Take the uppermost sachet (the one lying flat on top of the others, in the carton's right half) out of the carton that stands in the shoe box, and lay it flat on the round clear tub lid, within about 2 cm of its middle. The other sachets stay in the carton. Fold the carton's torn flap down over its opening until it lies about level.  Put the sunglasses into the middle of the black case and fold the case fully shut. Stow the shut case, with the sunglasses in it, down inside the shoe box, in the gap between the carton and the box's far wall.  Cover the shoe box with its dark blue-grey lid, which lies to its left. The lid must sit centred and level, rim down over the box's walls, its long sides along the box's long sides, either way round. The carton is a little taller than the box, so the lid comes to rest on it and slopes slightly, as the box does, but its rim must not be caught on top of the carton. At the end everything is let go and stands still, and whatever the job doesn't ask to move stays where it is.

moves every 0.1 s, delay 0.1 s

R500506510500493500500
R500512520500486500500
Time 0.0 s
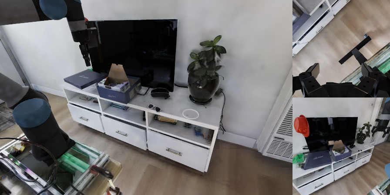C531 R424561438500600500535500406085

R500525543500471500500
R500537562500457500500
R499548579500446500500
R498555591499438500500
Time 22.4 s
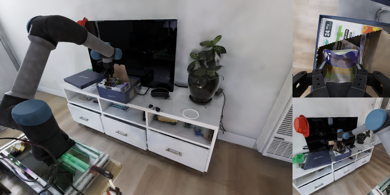C531 R415633549493600499530503595053

R580480460498502500490
R593489453498503501490
R600493448498503501490
R604496445498503501490
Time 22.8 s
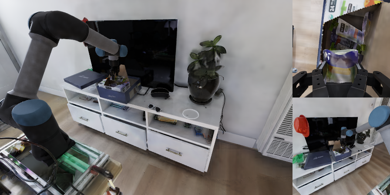C531 R431629541492600497532505595053

R606497444498503501490
R607498443498503500490
R607498443498503500490
R607499442498503500490
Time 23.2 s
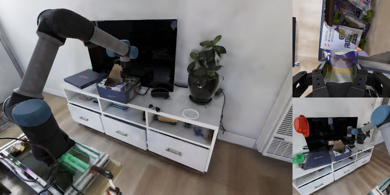C531 R456629528491599495534507594053

R607499442498503501490
R607501442498503501490
R607503443497504501490
R607506443498504501490
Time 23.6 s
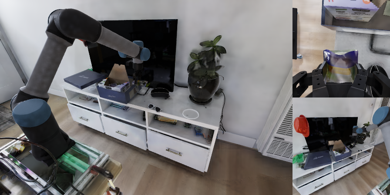C531 R481630515490599494536509593053

R607508443498503500490
R607510443498503500490
R607512442499503500490
R607514442
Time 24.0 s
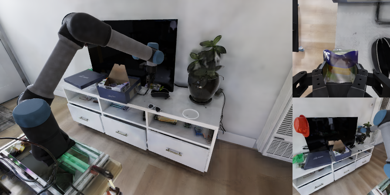C531 R506632502489599492539512592053

R607516442499503500490
R606517442
R606519442
R604519443499503500490
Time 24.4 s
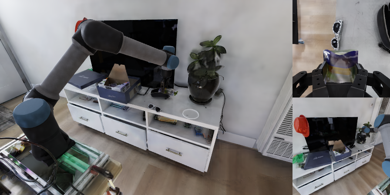C531 R531637489489599492540512591053

R603520443
R594518448
R585516453
R568512462
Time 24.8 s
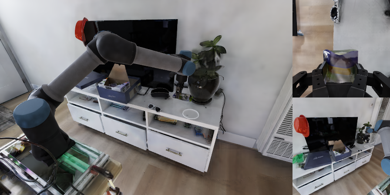C531 R555642476488599491542513590053

R553509469500502500490
R536504479
R522501486
R513499491
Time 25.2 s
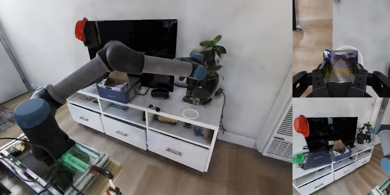C531 R569645469488599491543513589053

R508498494
R505498496
R504497497
R503497498
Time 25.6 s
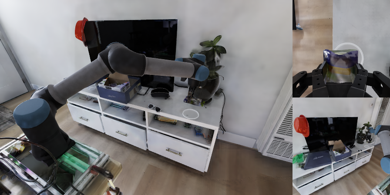C531 R571645468488599491544513589053

R502498498
hold
hold
hold
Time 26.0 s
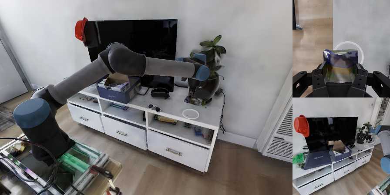C531 R571645467488599491544513589053

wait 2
R496510503501499498490
R493521505503499496490
R490535508506499494490
R487545510508500492490
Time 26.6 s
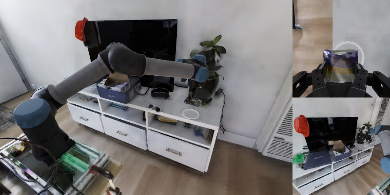C531 R571647467489599492544512589053

R487545511508500493490
R488542510507500494490
R491538509505500495490
R493535508503500497490
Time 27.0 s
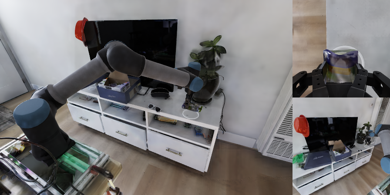C531 R568659469494600498544504590053

R495532507
R496530506
R496523505
R497516504
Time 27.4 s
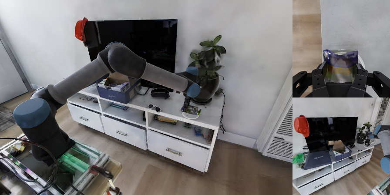C531 R567666470497600500544502590053

R497510503501500500517
R498506503501500500517
R498503503500500500517
R498503502500500500517
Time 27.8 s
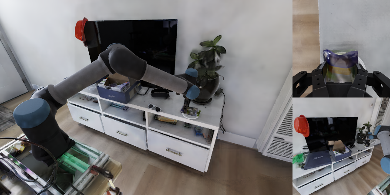C531 R567668470497600500544501590053

R498502502500500500517
R499502501
hold
hold
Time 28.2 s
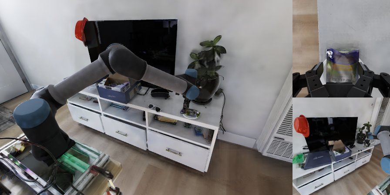C531 R567669471497600500544501590070

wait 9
R500485500
R500470500
R494448504
R489429509
R473424523500500500494
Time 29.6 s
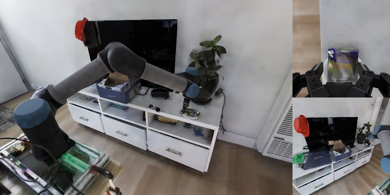C531 R566664471496600500544501590070

R457424536500500500494
R442430548500500500488
R431436557500500500488
R424440562500500499485
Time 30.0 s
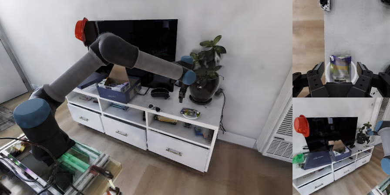C531 R557647478496600500544502590065

R420442565500500499488
R418443567500500499486
R417443567500500499488
R417444567501500500486
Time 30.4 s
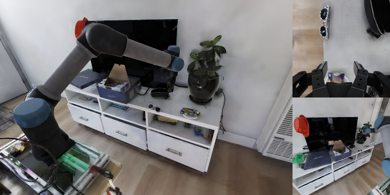C531 R539634493496600500544502590053

R417444567501500500489
R417446568501500500486
R416447568500500500489
R415450569500500499487
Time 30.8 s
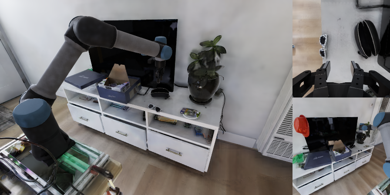C531 R519622509496600500544502590041

R414453570500500499489
R413456571501500498488
R412460572503500498490
R411464573505500496489
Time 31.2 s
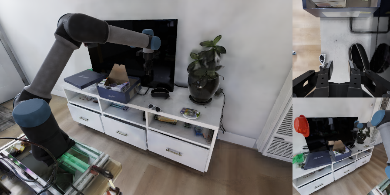C531 R498612526496600500544502590031

R411468574507501495492
R410473574509501493492
R410477575510502493493
R411481575511502492493
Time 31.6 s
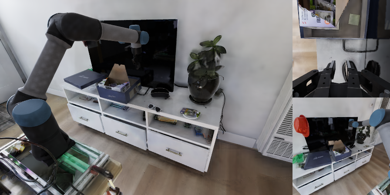C531 R477606543499600504545497589022

R412484574511502492494
R420488568510502493494
R427492561509502494500
R442494549507501495500
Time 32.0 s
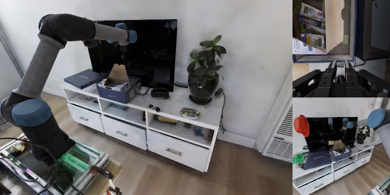C531 R456603560506599512546486588016

R455496538506501496500
R470496526504500497500
R482497516503500498500
R491497509
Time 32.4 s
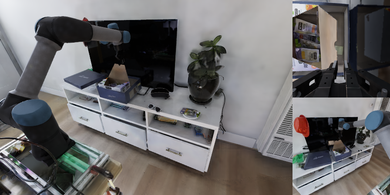C531 R444602570509598517546481587014

R496498505
R498498503
R500498502
R500498502
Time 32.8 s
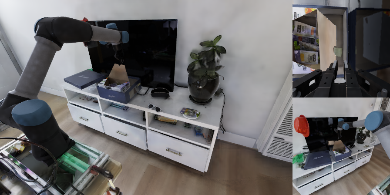C531 R442602571509598518545480587014

hold
hold
hold
hold
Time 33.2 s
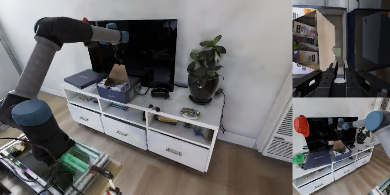C531 R442601572510598519545479587014

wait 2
R504505507
R508510515
R508522516
R507533514
R503532506
R500529499
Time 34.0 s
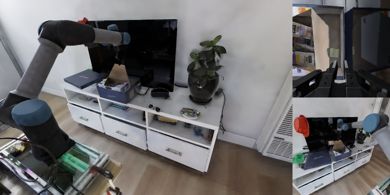C531 R444605575510598519545479587014

R494515487
R489503477
R482496464
R476492453
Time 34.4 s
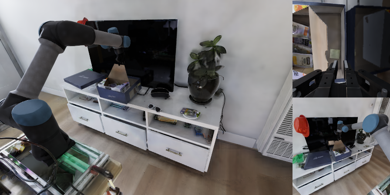C531 R443609574510598519545478586014

R470496442
R466501435
R464512432
R464522431
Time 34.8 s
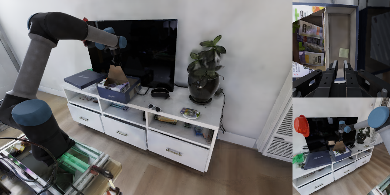C531 R437609561510598518545479587014

R466535436
R469546441
R475555452
R479561461
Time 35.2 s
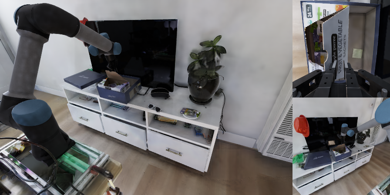C531 R429617546510598518545479587014

R486556473
R490550482
R494541489
R497534494
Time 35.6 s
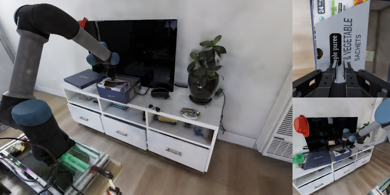C531 R425630539510598519545479587014

R498523496
R499515498
R499509498
R499505498
